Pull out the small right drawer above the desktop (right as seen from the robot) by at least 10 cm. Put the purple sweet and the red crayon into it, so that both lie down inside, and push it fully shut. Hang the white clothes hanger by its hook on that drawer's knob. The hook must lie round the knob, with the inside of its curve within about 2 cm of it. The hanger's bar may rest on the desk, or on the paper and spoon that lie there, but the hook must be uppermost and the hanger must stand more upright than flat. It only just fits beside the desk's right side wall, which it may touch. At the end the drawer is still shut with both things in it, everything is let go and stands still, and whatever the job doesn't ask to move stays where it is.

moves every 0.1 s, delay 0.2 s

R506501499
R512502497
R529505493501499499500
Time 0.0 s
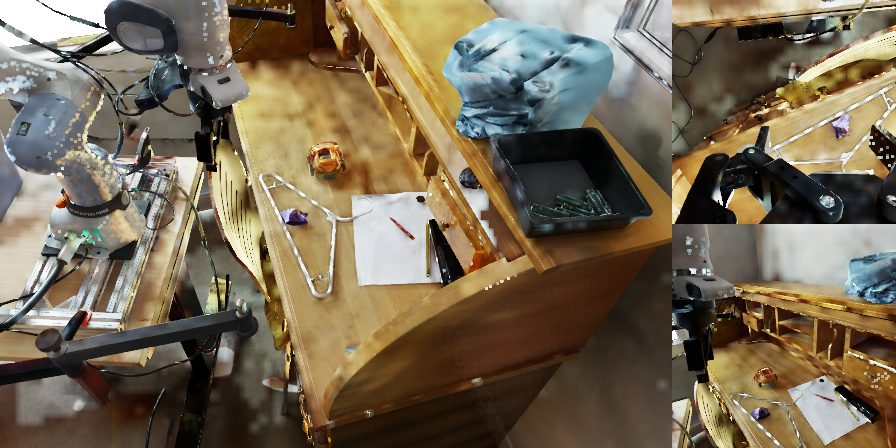C550 R444674440494600499511502599084e331584452

R544508489
R562512484502497498500
R575516479503495497500
R584519475504494494500
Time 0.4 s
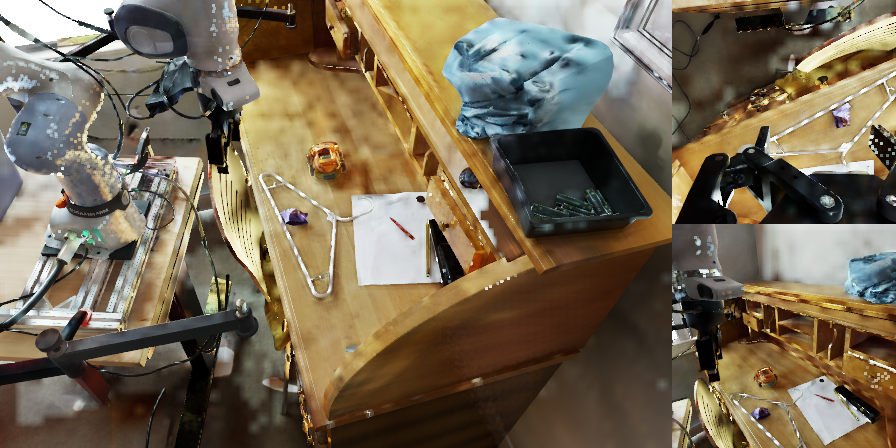C550 R451675439497600499511502599084e337581451

R588521474504493492500
R589522475505492489500
R589522477506491487500
R588521478506489484500
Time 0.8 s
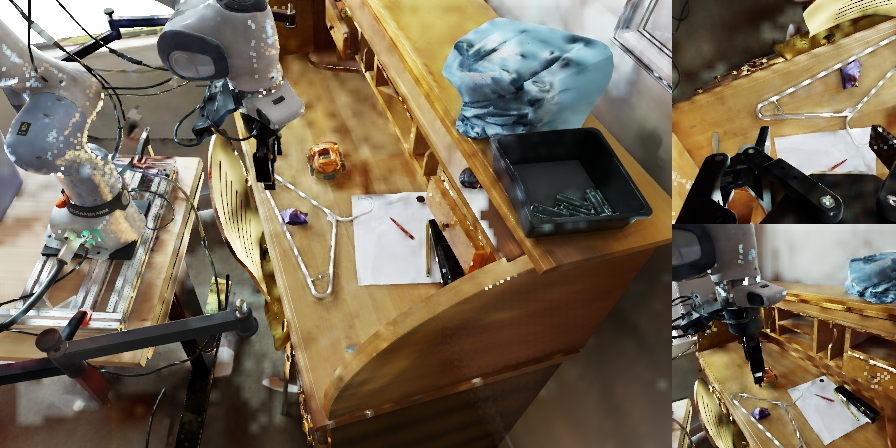C550 R474679432506600501506499600084e357575448

R588521478506488482500
R587521477505488480500
R587522476505487479500
R581521477504488479500
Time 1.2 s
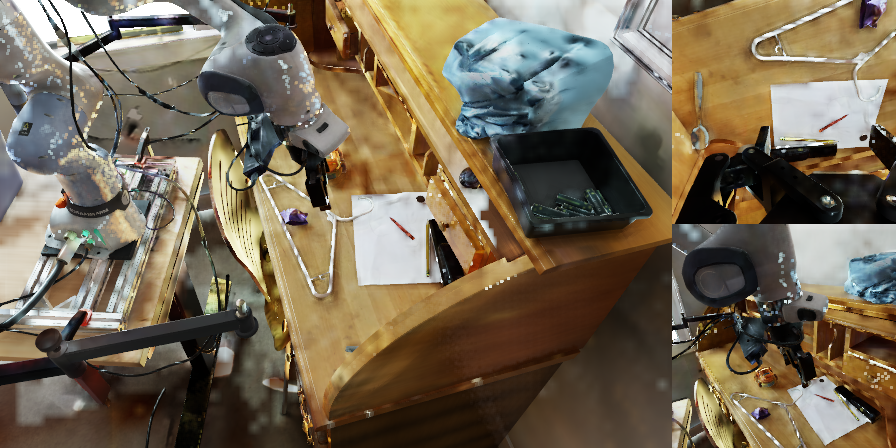C550 R499685426524597509495492600084e378574444

R576520477503488479500
R565517480502490482500
R555514482501491484500
R541510486500493488500
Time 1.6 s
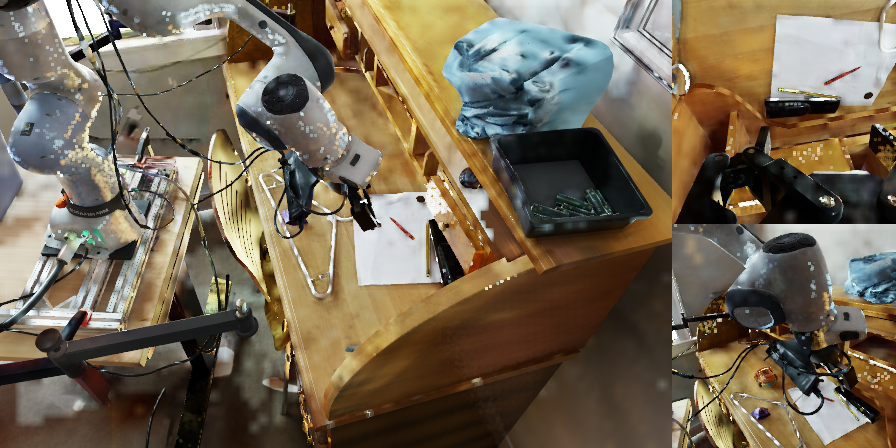C550 R521690420543589518482489598084e396578443

R531507489500495491500
R520504494500497494500
R512501497500498496500
R507500499
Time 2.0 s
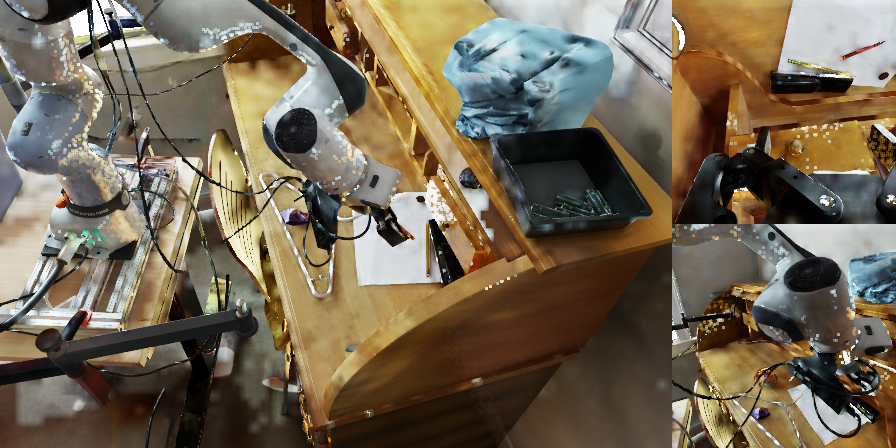C550 R532693416551583522474491596084e406582442

R504500500
R503500500
R502501500
R502502499
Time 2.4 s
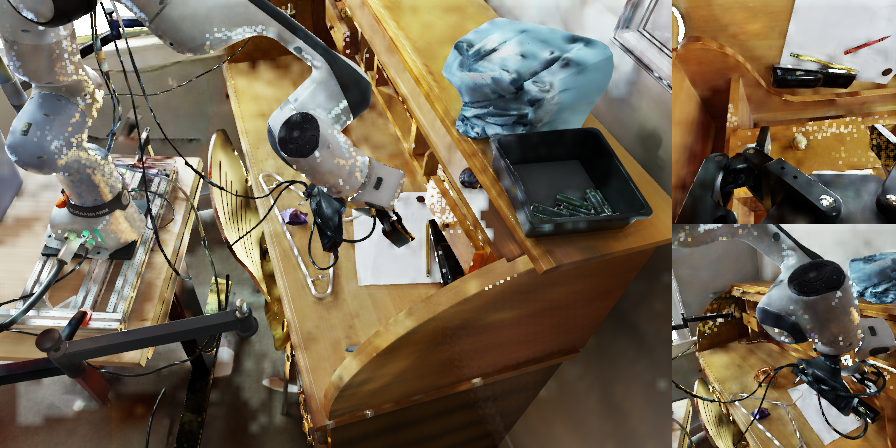C550 R534693416553582522473491596084e408582442

R501502499
R501501499
hold
hold
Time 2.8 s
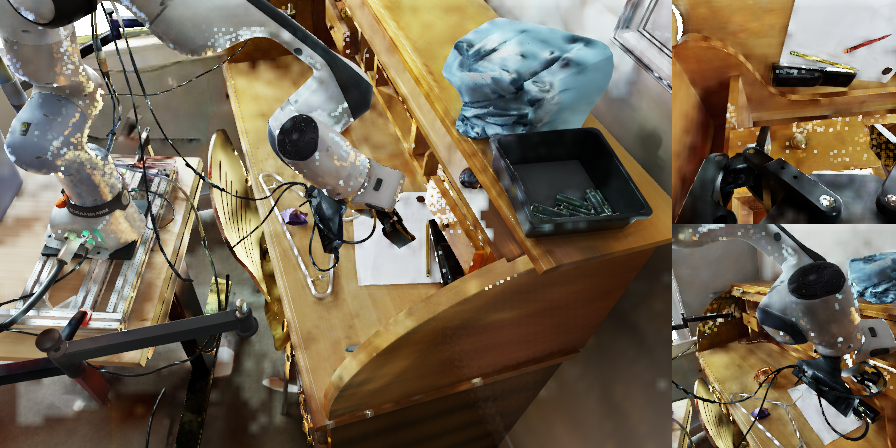C550 R534694416553581523473491596084e408583441

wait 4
R507503501500500499490
R514506502501500499490
R530513505501500497469
R544520506501500495477
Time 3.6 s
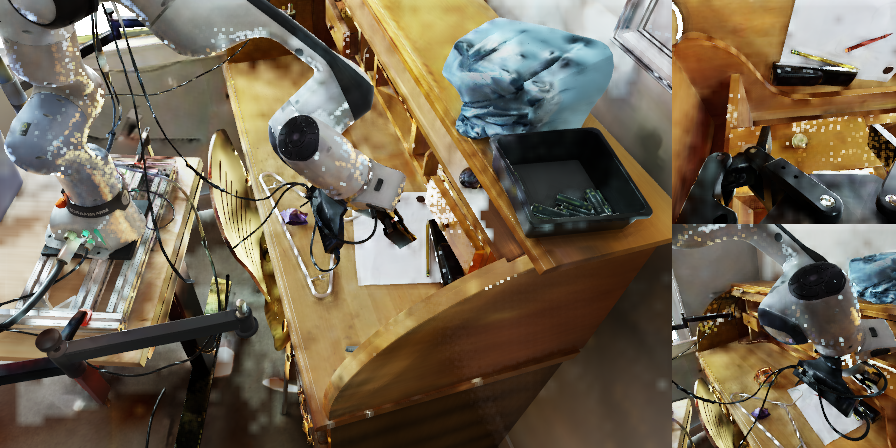C550 R535694416554581523473491596078e409583441

R549523506501500495471
R548524506501500496481
R539520503500500498490
R531514502
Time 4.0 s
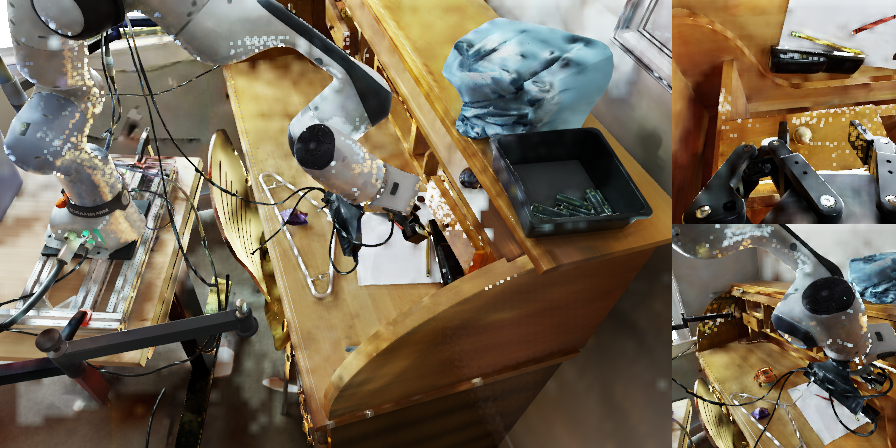C550 R545698419557578524472491596049e416588441

R520507500
R512502499
R506499499
R503498499
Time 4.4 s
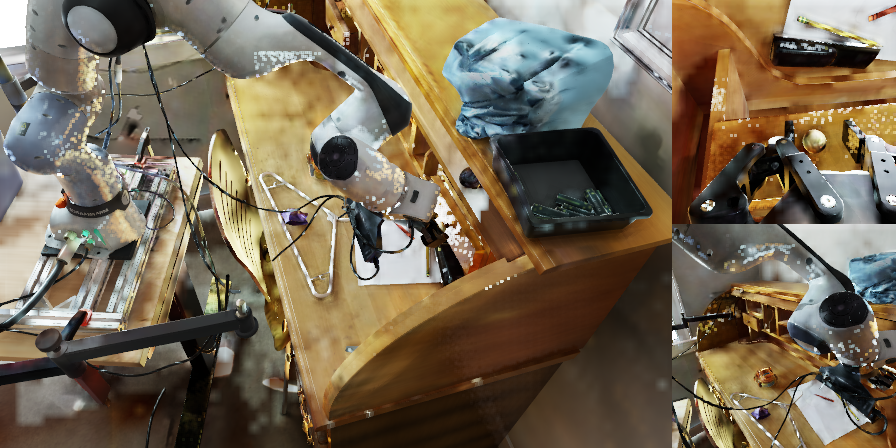C550 R553702420558578524472491596044e424593441

hold
hold
hold
hold
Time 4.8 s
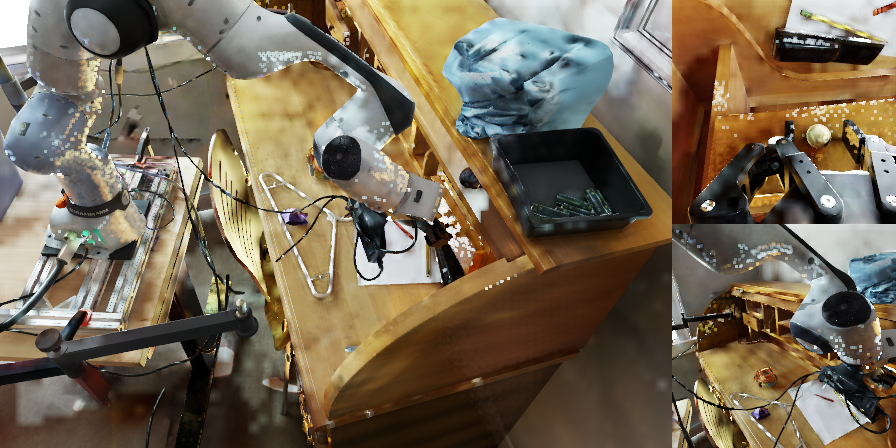C550 R554702420559577524472492596044e424594440

hold
hold
hold
hold
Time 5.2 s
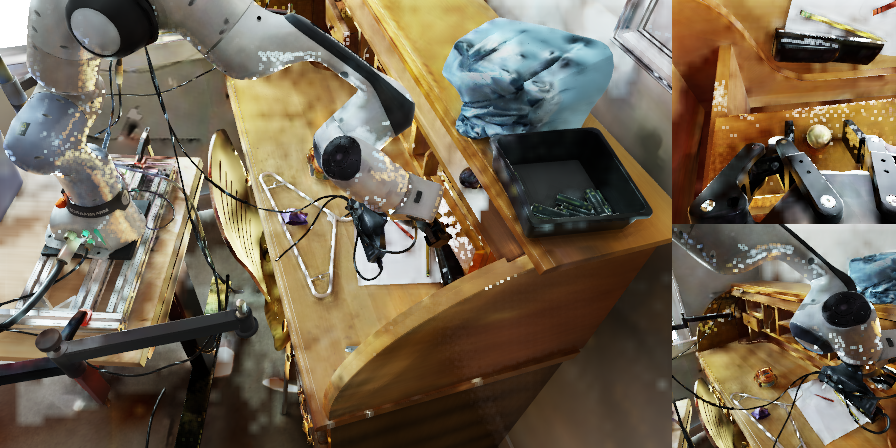C550 R554702420559577524472491596044e424594440

hold
R499500501500500500460
R499500501500500500460
R499500500500500500460
R499500501500500500467
R499500501500500500477
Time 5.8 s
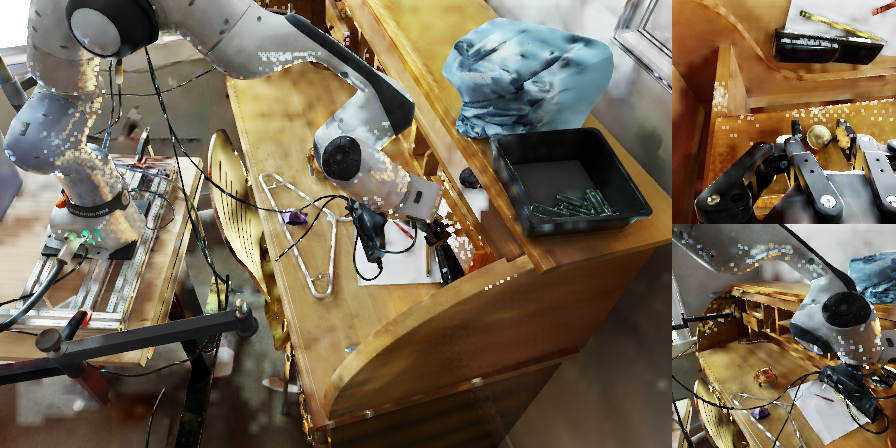C550 R554702420559577524472491596028e424594440

R499500501500500500479
R499500501500500500479
R499500501500500500479
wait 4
R493500499
R488500497
R474500494
R461500490
R449500487
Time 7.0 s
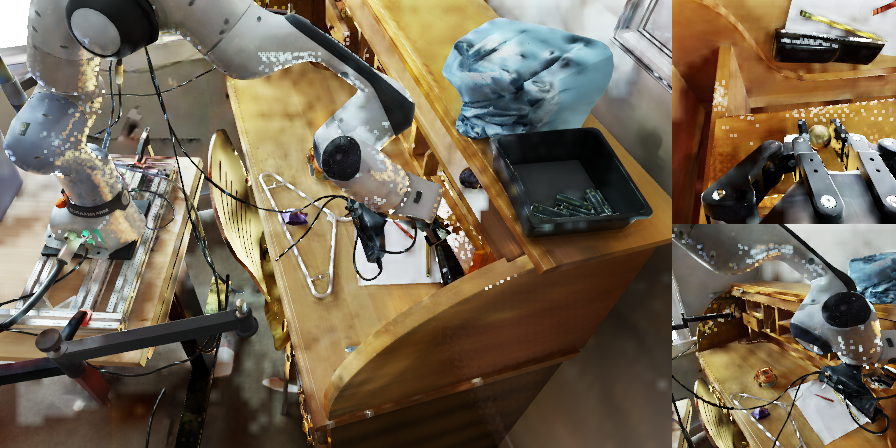C550 R554702419559577524473491596021e424593440

R443500485
R440500484
R439500484
R441500484
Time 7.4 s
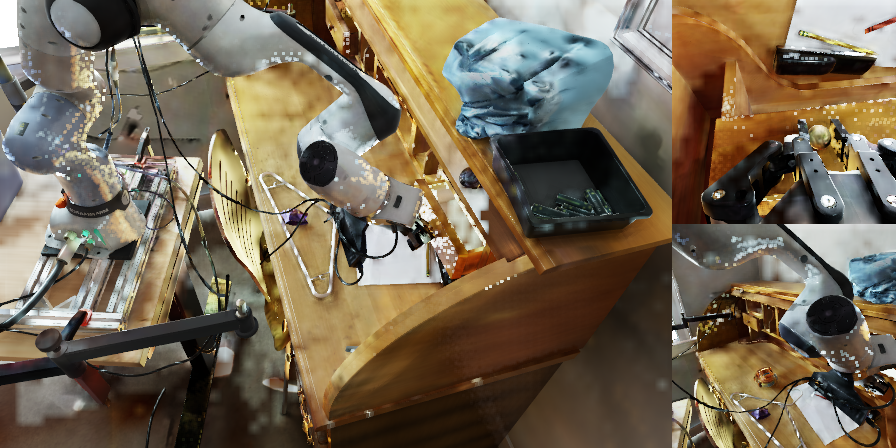C550 R544702417559577524473491596021e419589440

R443500485
R452500487
R461500490
R473500493
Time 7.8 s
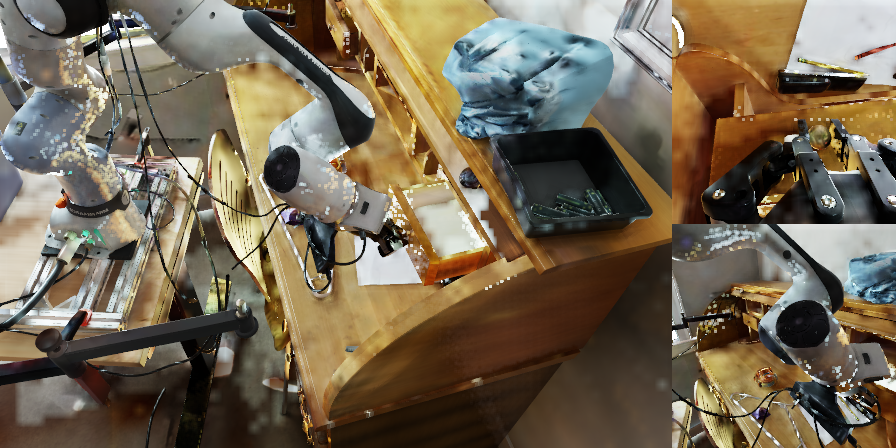C550 R531702413559577523474491596021e411585439

R482500496
R488500497
R490500498
R492500499
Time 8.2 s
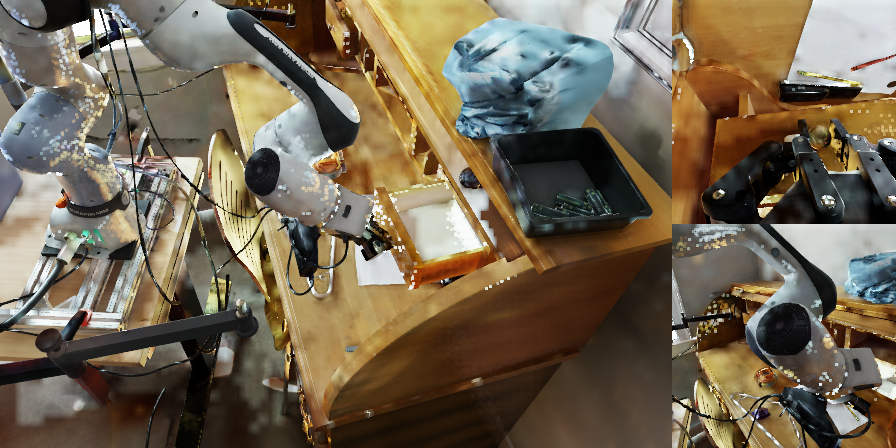C550 R525702411559578523474492596021e407582439

R494500499
R497500500
hold
hold
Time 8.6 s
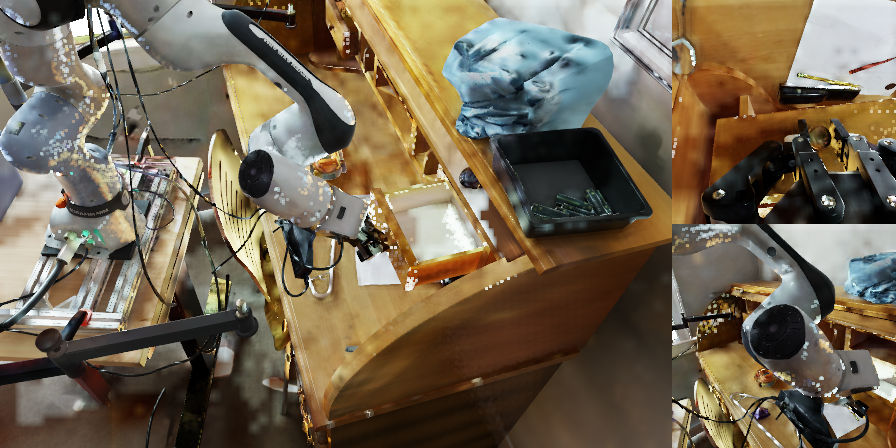C550 R523702411559578523474491596021e406582439

hold
hold
hold
hold
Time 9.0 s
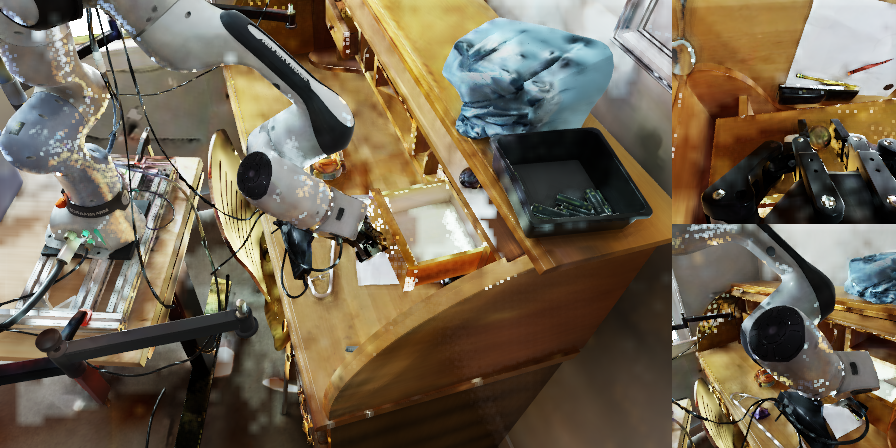C550 R522702411559577524473491596021e405582439

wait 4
R501500501500500500524
R501499501500500500524
R501499501500500500524
R501499499500501500516
R494496496500502500507
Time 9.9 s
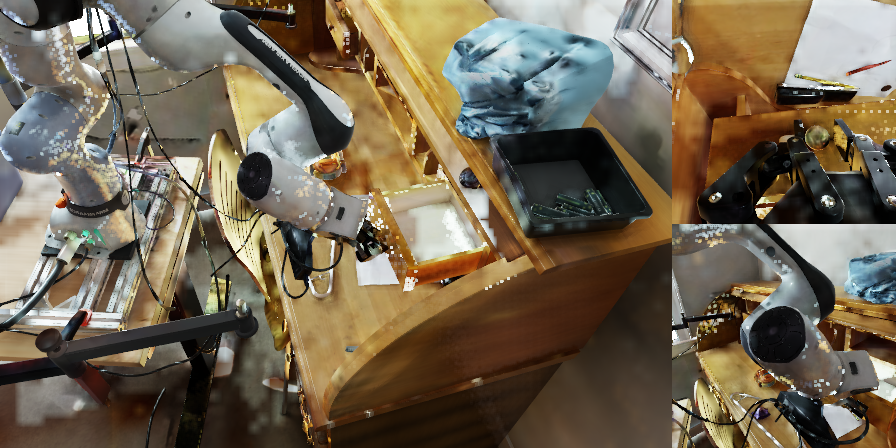C550 R522702411559577525471491595033e405582439

R487494493
R474488495499502502500
R463482497498503503500
R461477513495504508500
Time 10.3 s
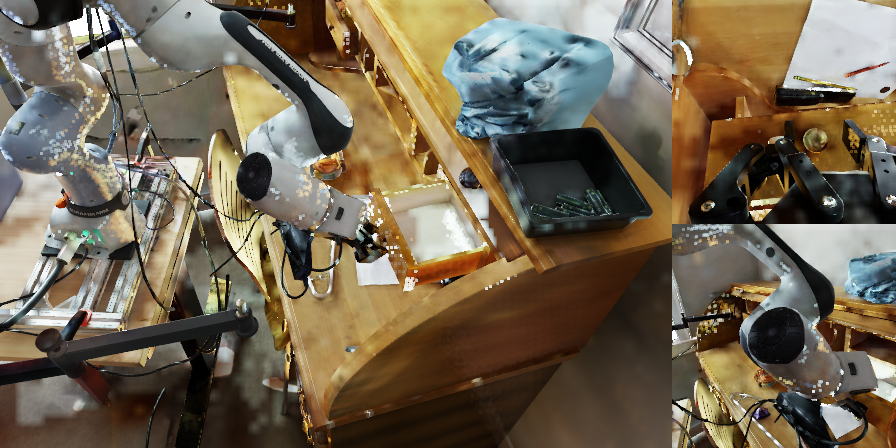C550 R521703411558578525471491595044e404581439

R463474528493506512500
R472476541490508514500
R479478550489510513500
R486483549490511512500
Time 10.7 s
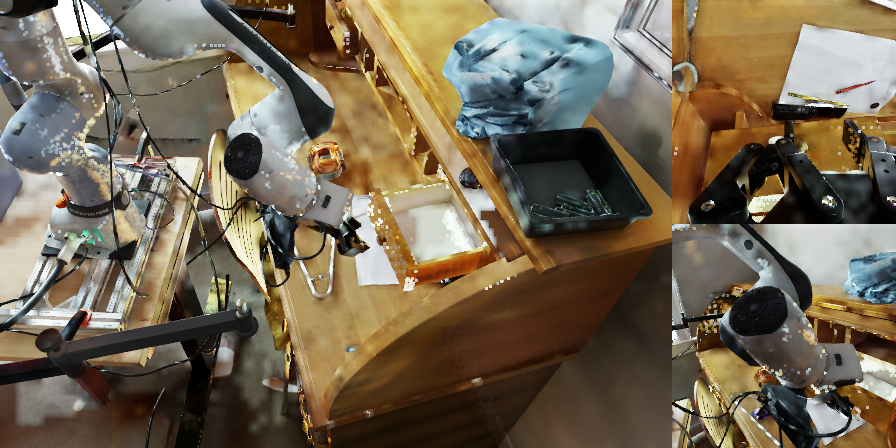C550 R512700414550584520473493596044e397578441

R490488535493510507500
R492491531493511507500
R497495531493513506500
R499496524494512505500
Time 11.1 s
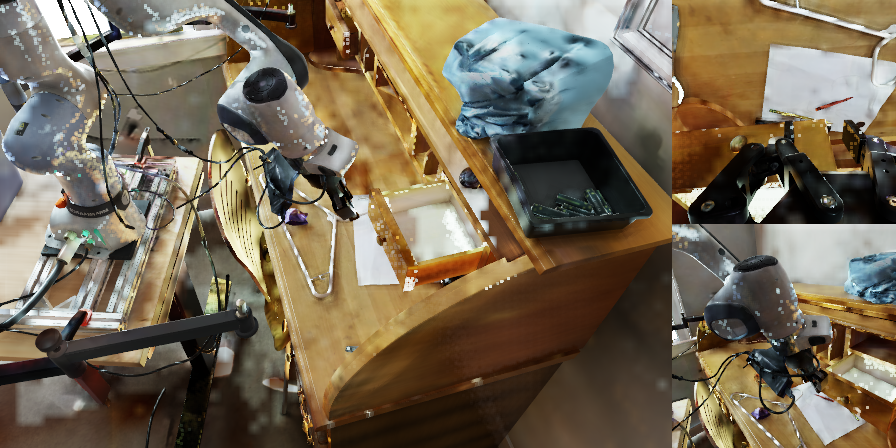C550 R508697429539592509479499598044e389575445

R502499533494514505500
R508507536494517505500
R509507527496515503500
R518514533496518502500
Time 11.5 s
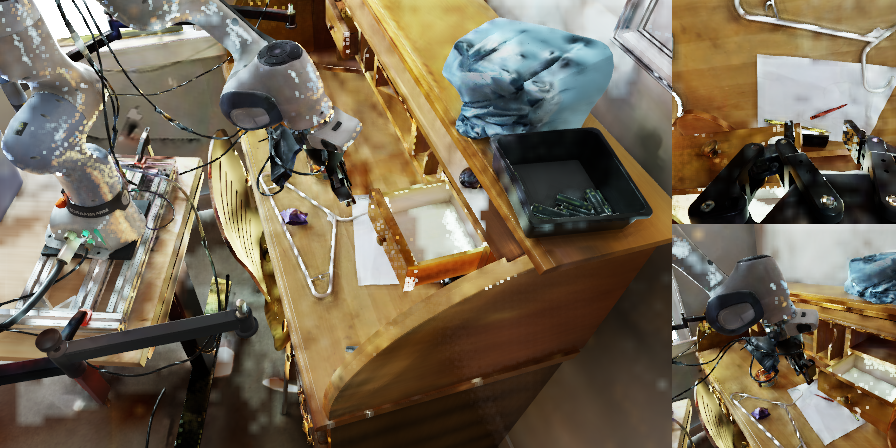C550 R507698439532595499488505599044e389575447

R529524531497520499500
R530522523498518498500
R537532528499520496500
R544539526501522492500
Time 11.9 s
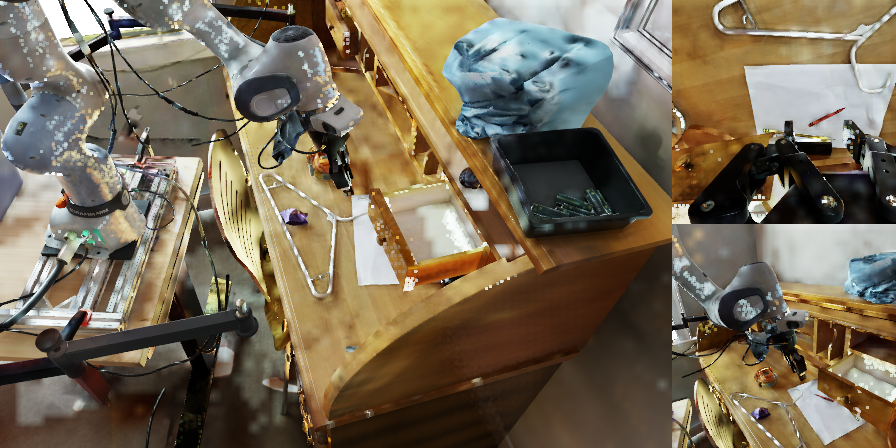C550 R508702448529595489502511599044e394577448

R541533521501518492500
R547541521502520489500
R552546518503521486500
R558553517503523483500
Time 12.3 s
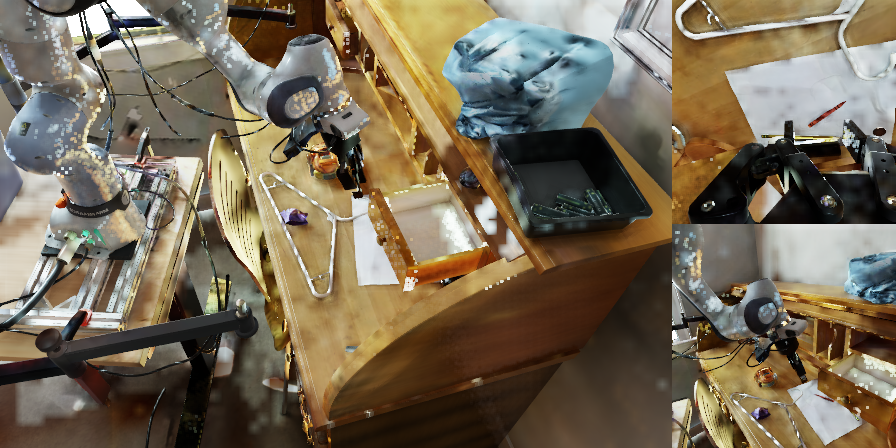C550 R515713455531593482520512597044e407582448

R556553515503521483495
R553551513503518484495
R544538511503513487500
R536526509503509489500
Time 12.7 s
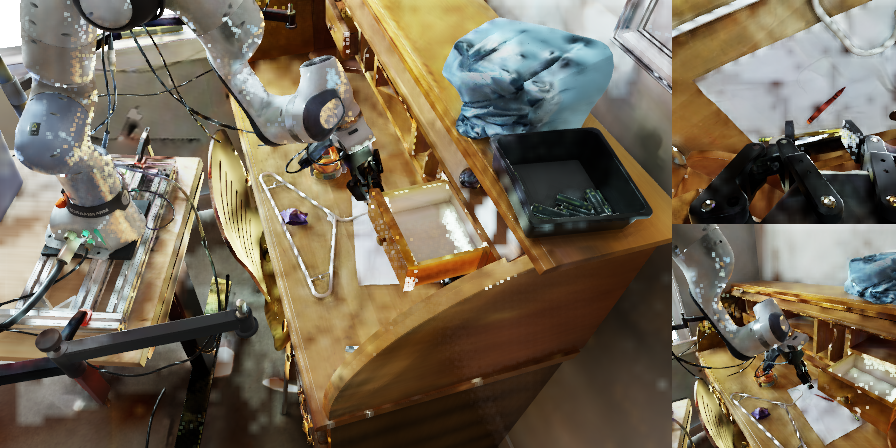C550 R526726458539589475541508591041e421591453

R527513507503505492500
R520504506503503494500
R514500505503502496500
R511499505503501497500
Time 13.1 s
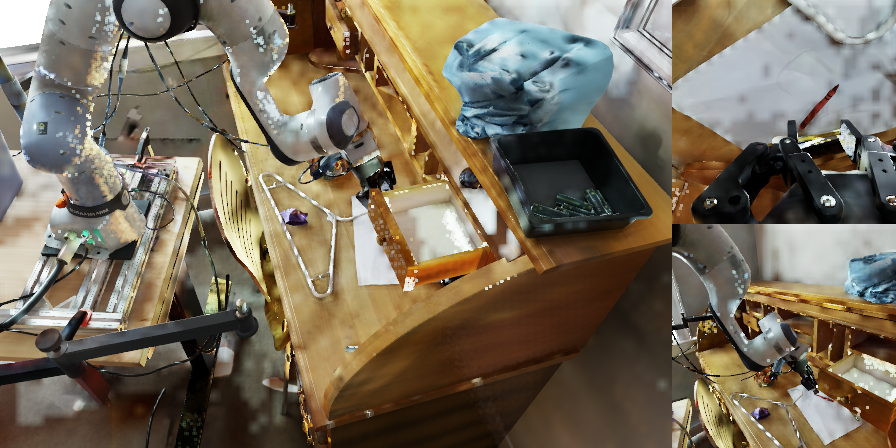C550 R533735459543586472549504587039e429599458

R508500506503501497500
R507501506503501497500
R506501505
R504502504
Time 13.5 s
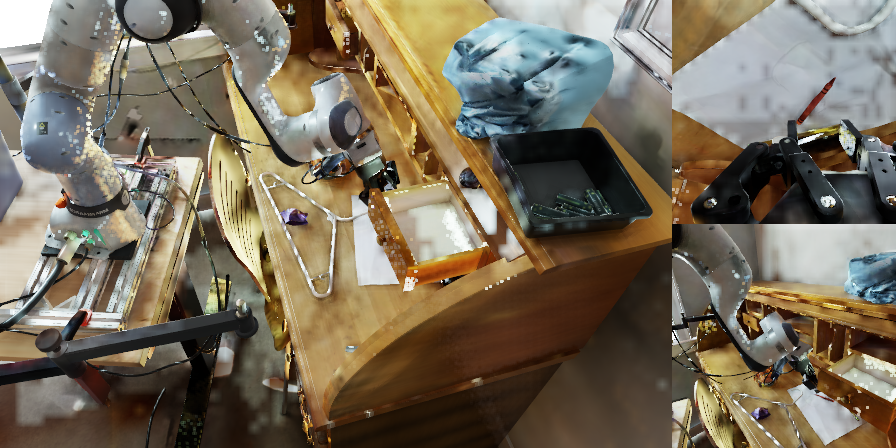C550 R535734459545585472550502587039e430599458

R503502503
R501501501
hold
hold
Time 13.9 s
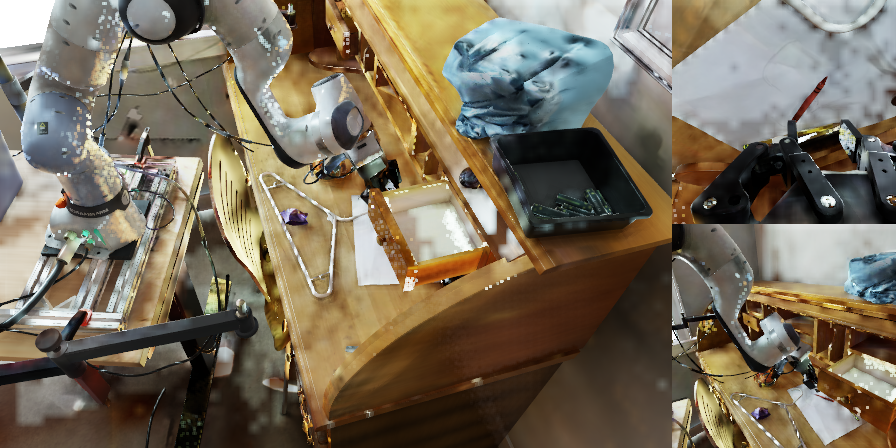C550 R536735461546585473550500586039e431600459

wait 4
R501505498500501501500
R503510496500503501500
R508521493500506500494
R511531490500508500494
R513533490499507501495
